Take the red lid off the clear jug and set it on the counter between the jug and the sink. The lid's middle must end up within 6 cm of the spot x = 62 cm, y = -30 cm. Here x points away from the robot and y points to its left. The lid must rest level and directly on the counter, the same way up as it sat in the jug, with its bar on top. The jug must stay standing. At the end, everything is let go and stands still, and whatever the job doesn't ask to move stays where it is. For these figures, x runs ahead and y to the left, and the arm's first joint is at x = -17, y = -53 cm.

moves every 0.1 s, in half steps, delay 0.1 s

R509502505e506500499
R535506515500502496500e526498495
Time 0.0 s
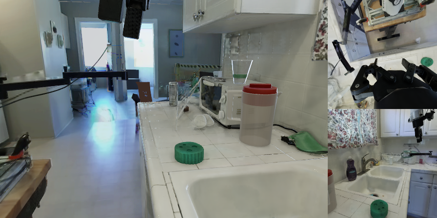C515 R486498314481598490506511599087e382406327

R577514533500504491500e557496494
R624524556502510486500e594498495
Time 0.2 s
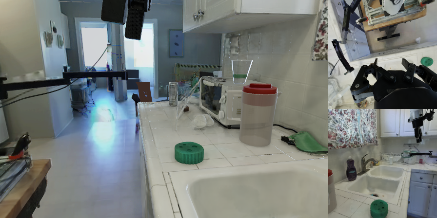C515 R488499315482598490505511599087e383406327

R668536580501514482500e635502503
R704552605499518478500e668512523
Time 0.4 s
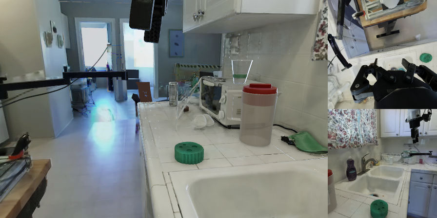C515 R496500319487599491507510599087e388405326

R730566629495522474500e690526552
R673552597494518483500e649526549
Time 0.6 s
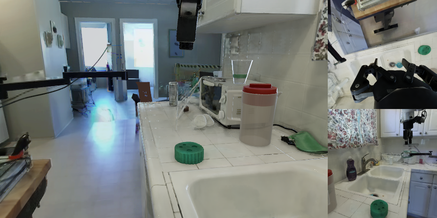C515 R510504327494599491511509599087e398406327

R683560617493518479500e651542572
R698560646490518469500e645558601
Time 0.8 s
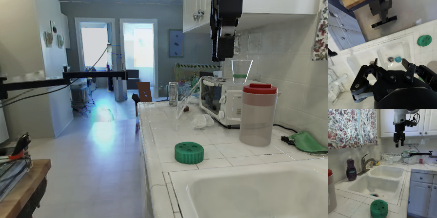C515 R523509336499599489515511598087e409408331

R661538618491514471500e608550589
R679542667487512462500e609570629
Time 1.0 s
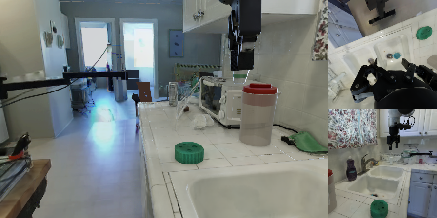C515 R534513344504599489519510598087e417410336

R687544714485508452500e598590664
R643532666487506462500e573576632
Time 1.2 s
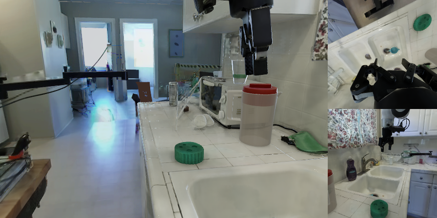C515 R545516356514598486522510597087e424414344

R638528699487502456500e558594652
R628514734491496447500e534608662
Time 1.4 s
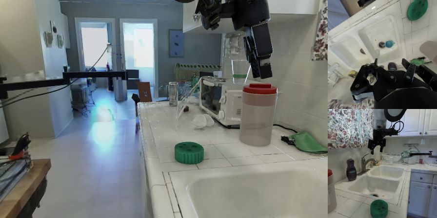C515 R555520372524596484523511597087e429420354

R600500678494496457500e519586625
R579494723494490452500e502598635
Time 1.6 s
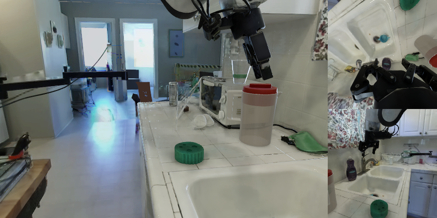C515 R563521388536592483523509597087e431426364

R557486753498484448500e485606636
R535478785503478444500e470612637
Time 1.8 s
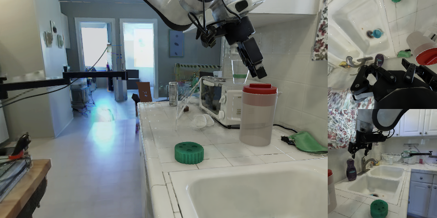C515 R567521405546587484520507598087e431432373

R519484713501484458500e474590602
R501486697501482464500e470584588
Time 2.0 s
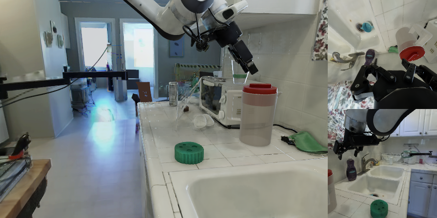C515 R568520426558581488515504599087e429438382

R498482661503484468500e474574569
R502478622504488474500e481558550
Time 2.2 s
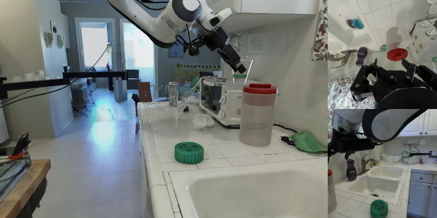C515 R566520441564576492510502600087e426443389

R505482574503494481500e490540531
R511486534501498488500
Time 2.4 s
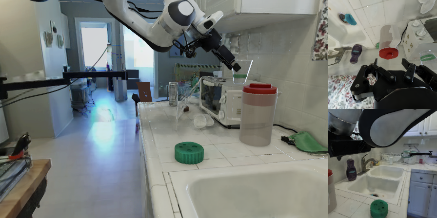C515 R565519451569572495506501600087e424447392

R515488509501502493500
R515488500
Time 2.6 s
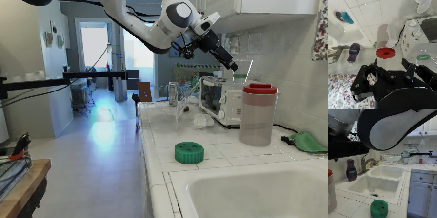C515 R565519453570571496505501600087e423449393

R512490501
R511492504
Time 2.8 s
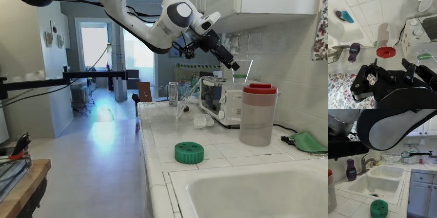C515 R566519453571570496505501600087e423449394

R507496506
R506498504
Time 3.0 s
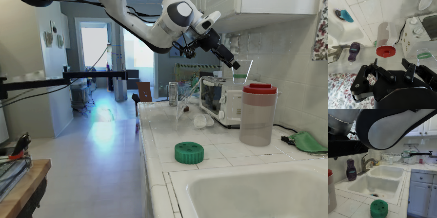C515 R566518453572570496506500600087e424449394

R503502501
hold
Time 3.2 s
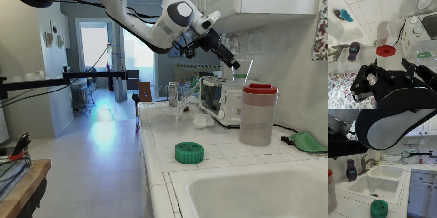C515 R566518453572569496506500600087e424449394

hold
hold
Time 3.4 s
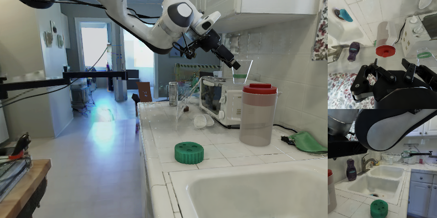C515 R567518454572569495506500600087e424450394

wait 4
R519512498
R540526495499502498500
R559540495499504492500
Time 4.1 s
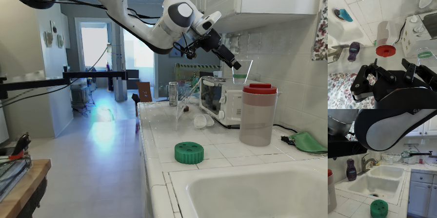C515 R568518453572569495507500600087e425451394

R570550495498506486500
R568552500498508481500
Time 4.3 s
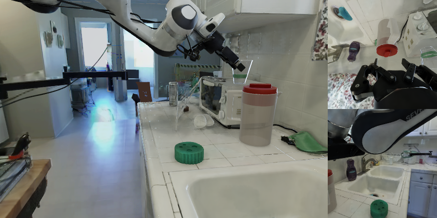C515 R572520451573568494508500600087e427454394

R564548506498510477500
R558538511498508477500
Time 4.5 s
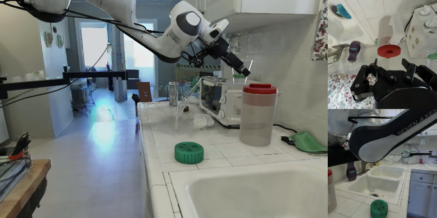C515 R576525450575566491511501599087e430459395

R552530514498506477500
R545522512498504481500
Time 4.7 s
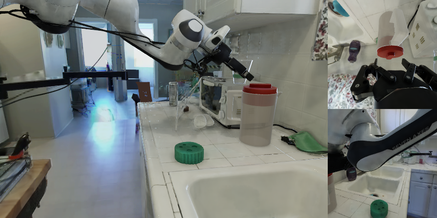C515 R580528450578562489514501599087e432466396

R541518508498502486500
R533510505499500492500
